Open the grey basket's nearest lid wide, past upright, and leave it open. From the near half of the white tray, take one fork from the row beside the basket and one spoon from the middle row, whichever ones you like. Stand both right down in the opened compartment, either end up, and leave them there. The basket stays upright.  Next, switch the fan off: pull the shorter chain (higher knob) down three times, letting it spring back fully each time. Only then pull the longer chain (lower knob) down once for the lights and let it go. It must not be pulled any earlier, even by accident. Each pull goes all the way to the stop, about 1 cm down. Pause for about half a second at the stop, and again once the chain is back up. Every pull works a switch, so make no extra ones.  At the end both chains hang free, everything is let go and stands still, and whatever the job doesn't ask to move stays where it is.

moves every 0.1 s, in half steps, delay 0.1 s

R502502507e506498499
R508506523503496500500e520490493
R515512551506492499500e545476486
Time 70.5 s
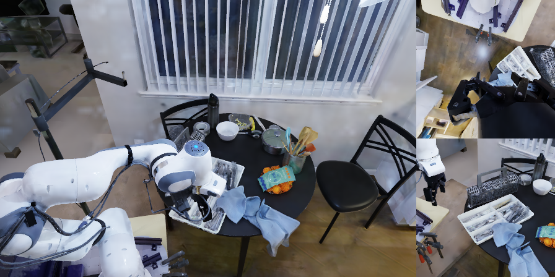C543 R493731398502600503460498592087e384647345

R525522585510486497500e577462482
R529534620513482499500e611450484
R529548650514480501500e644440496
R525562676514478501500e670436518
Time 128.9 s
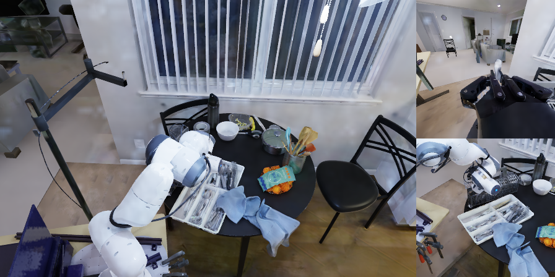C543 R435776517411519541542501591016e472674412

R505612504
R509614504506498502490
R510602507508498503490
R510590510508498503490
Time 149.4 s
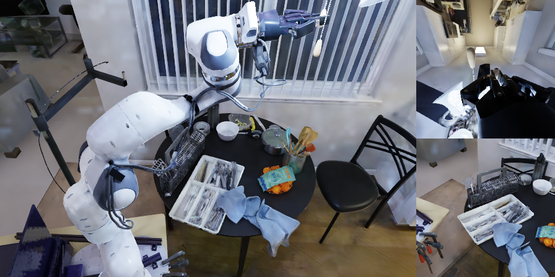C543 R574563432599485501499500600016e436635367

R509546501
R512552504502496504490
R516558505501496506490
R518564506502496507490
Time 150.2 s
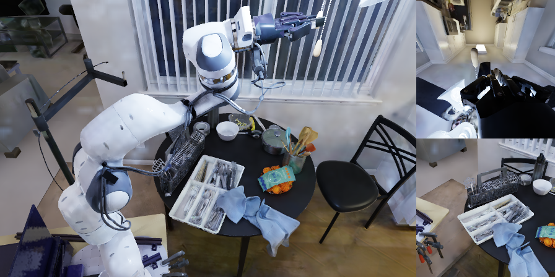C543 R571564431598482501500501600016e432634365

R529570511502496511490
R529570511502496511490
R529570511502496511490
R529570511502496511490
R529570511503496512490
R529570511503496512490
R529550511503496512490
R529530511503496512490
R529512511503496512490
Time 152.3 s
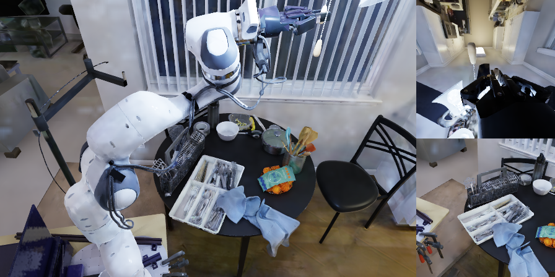C543 R574561432599486503497500600016e437635367

hold
hold
R497500498
R495500496
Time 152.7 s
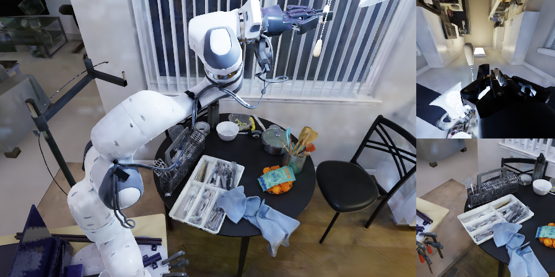C543 R575561433599487503497500600016e438635368

R495500496
R495500496
R495500496
R495500496
R495500496
R495500496
R495500496
R495500496
R495500496
R495500496
R497500498
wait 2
R498516499
R500532500
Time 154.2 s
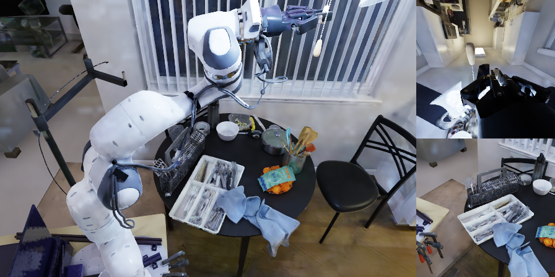C543 R575561432599487502498500600016e438635368

R500544500
R502548501
R503548502
R505538504
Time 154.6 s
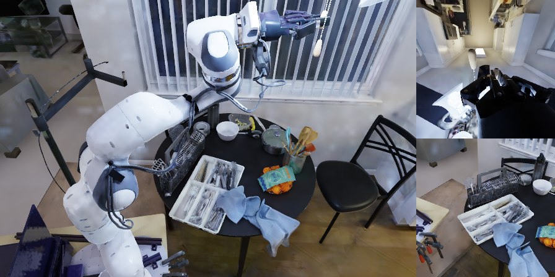C543 R574564432599487502498500600016e436635366

R508544506
R511550508
R515556511
R517562510
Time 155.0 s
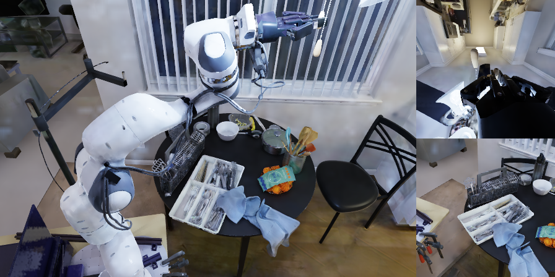C543 R573564431599485502498500600016e434634365

R521568513
R522570514
R524570515
R524570515501498506490
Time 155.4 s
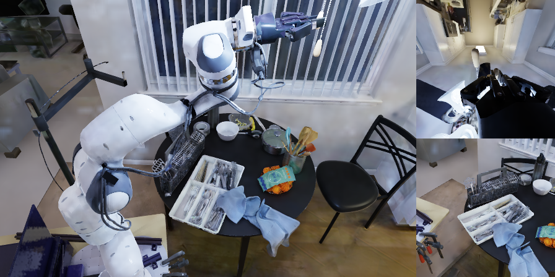C543 R572564430599483502498500600016e433634364

R527570514500498507490
R528570516500498507490
R528570516500498507490
R528570516500498507490
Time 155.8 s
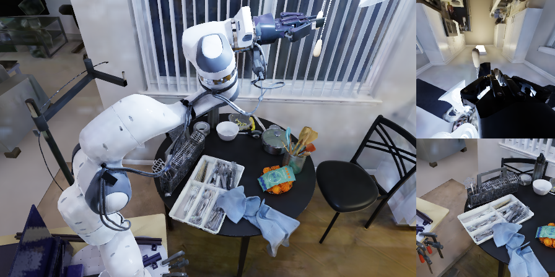C543 R571564430598483501499500600016e432634364

R528570516501498508490
R528570516500498510490
R528570516500498510490
R528548516500498510490
R528528516500498510490
R528512516500498510490
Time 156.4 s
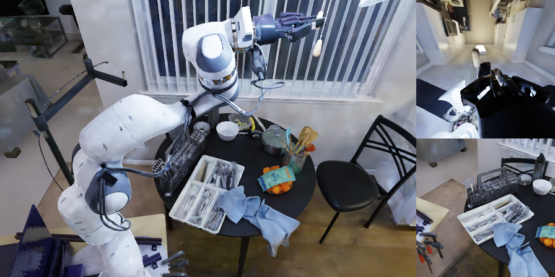C543 R571564430598483501499500600016e432634364

R528496516500498507490
R530486517
R529478518
R529484518
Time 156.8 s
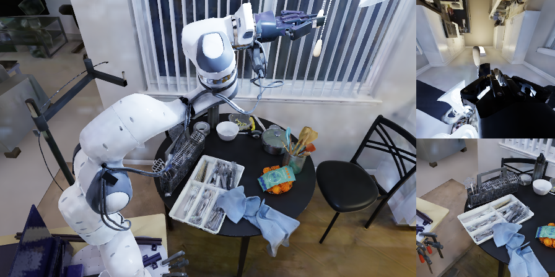C543 R571562430599485502498500600016e433634364

R527492520
R526500519
R524500518
R523500516
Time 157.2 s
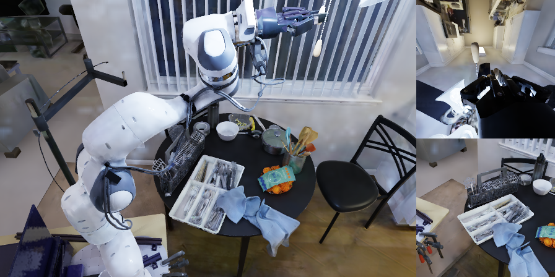C543 R572561430599485502498500600016e435634365

R521500515
R519500514
R515500511
R510500507
